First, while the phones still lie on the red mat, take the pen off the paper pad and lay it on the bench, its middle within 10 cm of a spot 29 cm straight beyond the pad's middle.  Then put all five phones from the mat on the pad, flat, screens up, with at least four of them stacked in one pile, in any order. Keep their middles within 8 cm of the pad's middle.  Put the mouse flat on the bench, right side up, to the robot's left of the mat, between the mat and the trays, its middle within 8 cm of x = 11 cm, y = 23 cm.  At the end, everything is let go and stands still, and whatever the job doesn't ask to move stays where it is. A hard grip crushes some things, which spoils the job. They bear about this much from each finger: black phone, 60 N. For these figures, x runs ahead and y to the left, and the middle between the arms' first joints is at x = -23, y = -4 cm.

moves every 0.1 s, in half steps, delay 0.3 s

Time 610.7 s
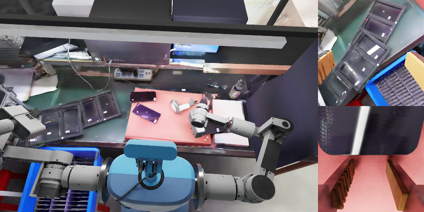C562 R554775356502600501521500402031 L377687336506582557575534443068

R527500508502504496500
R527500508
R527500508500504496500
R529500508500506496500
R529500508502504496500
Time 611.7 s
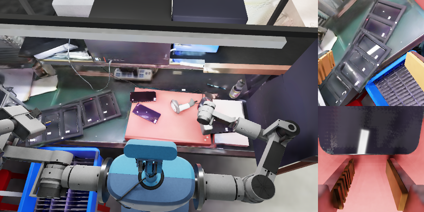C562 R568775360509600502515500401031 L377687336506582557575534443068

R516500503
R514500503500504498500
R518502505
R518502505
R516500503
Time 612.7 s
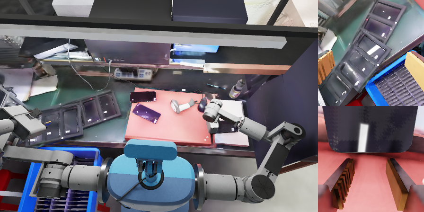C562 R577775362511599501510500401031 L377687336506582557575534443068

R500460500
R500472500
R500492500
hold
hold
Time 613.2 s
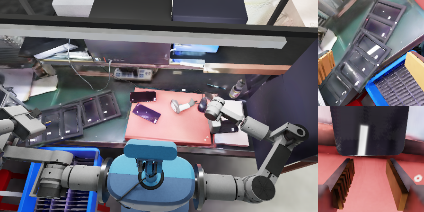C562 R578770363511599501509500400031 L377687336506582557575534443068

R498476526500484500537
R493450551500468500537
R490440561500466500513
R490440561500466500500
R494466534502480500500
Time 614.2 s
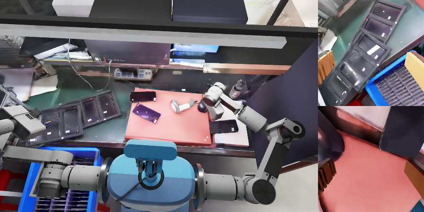C562 R577757375510599504536500407068 L377687336506582557575534443068

R499506520504484498500
R496510536510470495500
R495514548512458491500
R493516558513452487500
R490516561513450485500
R489514557513448485500
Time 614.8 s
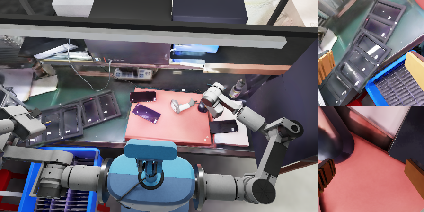C562 R576759382512599512556503417068 L377687336506582557575534443068

R489510551511454485500
R490506539507466488500
R491504523504480492500
R496502508502492496500
hold
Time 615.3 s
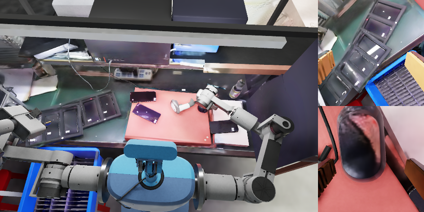C562 R574762396516594528586501448068 L377687336506582557575534443068

hold
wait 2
R502514502500502500500
R504540506500506500500
R504546504
R502524500
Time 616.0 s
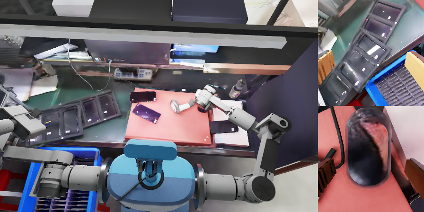C562 R573763398517594530587500451068 L377687336506582557575534443068

R500506500
hold
hold
hold
R502498500500502500476
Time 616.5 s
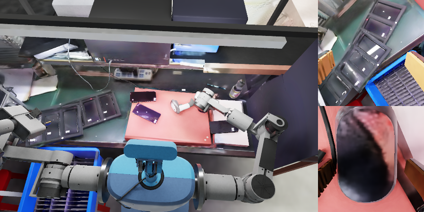C562 R574769398518594529586499449068 L377687336506582557575534443068

R500500500500502500476
R500500500500500500487
R500500500500500500487
R500500500500500500487
R484478473
R467458448
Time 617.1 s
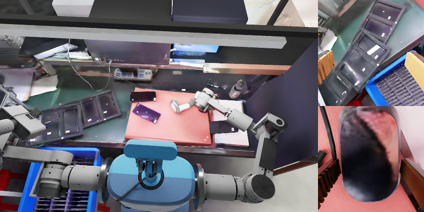C562 R574769398518594529586500449058 L377687336506582557575534443068

R458448440
R454448441
R450448441
R450448441
R472470468
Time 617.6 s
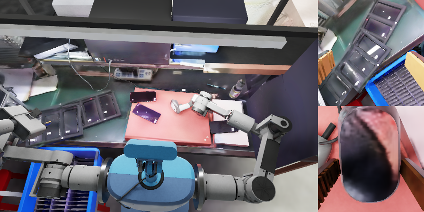C562 R566760386518594529586500448058 L377687336506582557575534443068

R492492492
hold
hold
R486498495
R449498479502498496490
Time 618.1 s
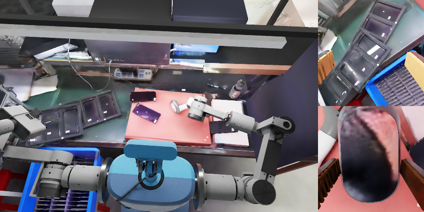C562 R559753379518594529586500449058 L377687336506582557575534443068

R405498458503494490490
R380496437503490486490
R381498427505490486490
R402500430507490488490
R437500450506492492490
R475500479
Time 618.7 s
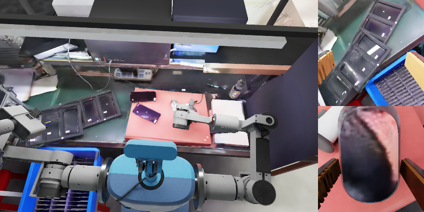C562 R536753367525591533588493452058 L377687336506582557575534443068

R496500496
hold
hold
hold
R470520496498502504490
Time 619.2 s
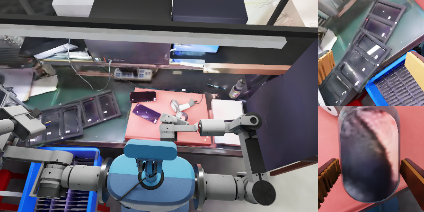C562 R529753360527590536589491455058 L377687336506582557575534443068

R403564478493502514490
R355594452489500521490
R379576449491500517490
R444532471496498508490
R490506495
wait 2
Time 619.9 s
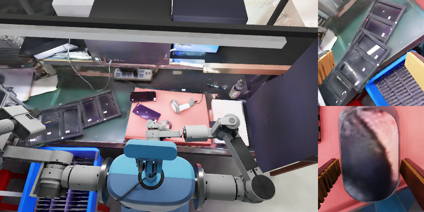C562 R505768353516594530589500454058 L377687336506582557575534443068

hold
hold
R498500500500500500514
R498500500500500500511
hold
hold
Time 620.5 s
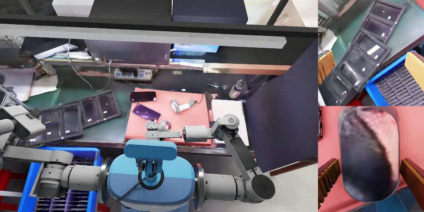C562 R505768353516594530589500454064 L377687336506582557575534443068

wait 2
R500470500
R500440500
R500458502
R500488502
hold
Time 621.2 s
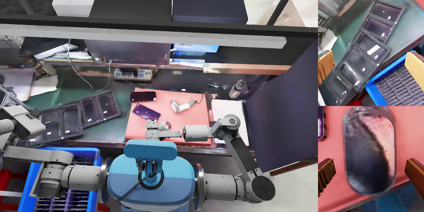C562 R505762353516594530589500454068 L377687336506582557575534443068

hold
R508500504498504500500
R527500516496510502500
R554500533492518504500
R579500545488526507500
R597500548487532511500
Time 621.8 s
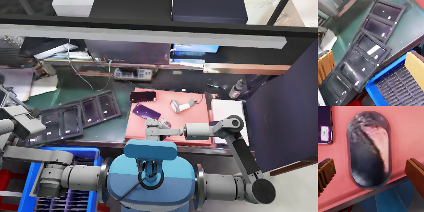C562 R507761354516594529587500452068 L377687336506582557575534443068

R611498546487536513500
R619498541485540515500
R618498531485540515500
R611498521487538515500
R599496514489534517500
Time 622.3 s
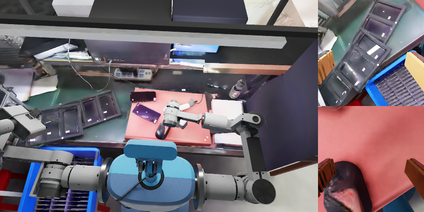C562 R533761365512599512570500428068 L377687336506582557575534443068

R585496507491528515500
R564498502493522510500
R536498500496514506500
R514500499498506502500
hold
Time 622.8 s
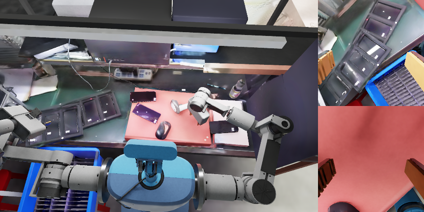C562 R556760368501600500547500412068 L377687336506582557575534443068

hold
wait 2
L502500500498500502500
L506502504494496506500
L514504507489494515500
L523506511485492521500
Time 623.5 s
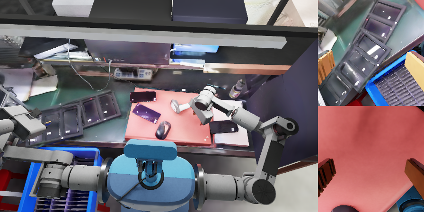C562 R558760368500600500545500411068 L377687336505582557575534443068

L533510512482492527500
L541516514480492531500
L547522517478492535500
L553528517478494537500
L559536515478498539500
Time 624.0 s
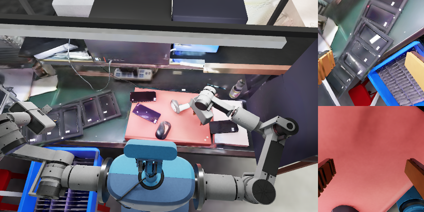C562 R558760368500600500545500411068 L383689339484588544572541444068

L561544510480500539500
L560548506482502535500
L556550503484504533500
L550548499488504529500
L542540496491506523500
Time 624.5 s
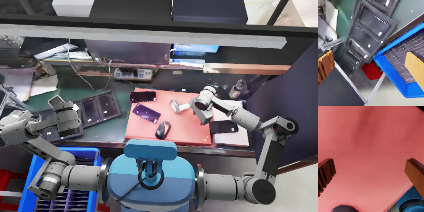C562 R558760368500600500545500411068 L398699342453584527558552437068

L532532494493506516500
L520520497495502510500
L508508498
hold
hold
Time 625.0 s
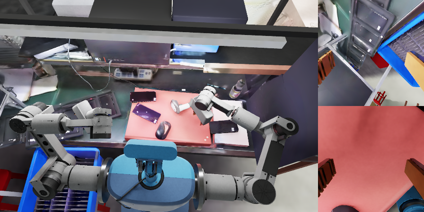C562 R558760368500600500545500411068 L407708342440577523546557432068

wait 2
L514508507502500496500
L554530525503496486500
L607560544504492474500
L656588555506488464500
L692610557507484455500
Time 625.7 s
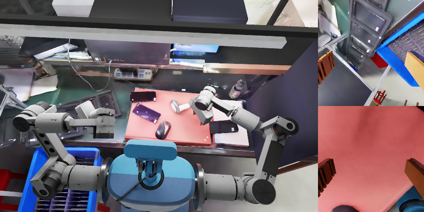C562 R558760368500600500545500411068 L413711344443579523549555433068

L717626549505482450500
L730632532501480448500
L727628513499478448500
L708616496497478452500
L677594483496482460500
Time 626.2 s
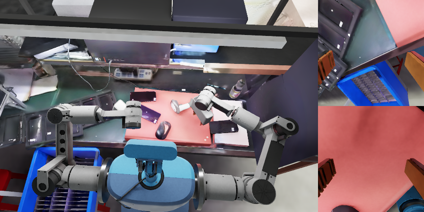C562 R558760368500600500545500411068 L465740357477595521578530446068

L635568478494486470500
L579540481497492482500
L530514492500498494500
L506502498
hold
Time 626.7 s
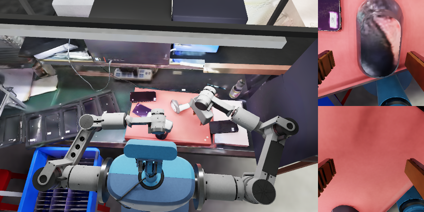C562 R558760368500600500545500411068 L506762354507598516591501459068

hold
hold
L498514498
L496540494
L496546492
L498524494
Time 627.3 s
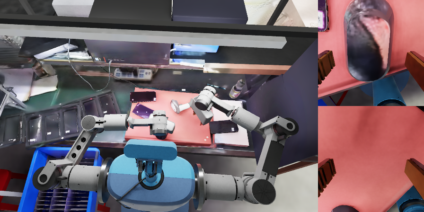C562 R558760368500600500545500411068 L506763354507598517591501459068

L500504498
hold
hold
hold
L500500500500498500476
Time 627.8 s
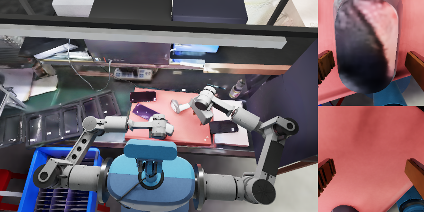C562 R558760368500600500545500411068 L506769353507598516591501459068

L500500500500498500476
L500500500500500500488
L500500500500500500488
L500500500500500500488
L484478501
L468456502
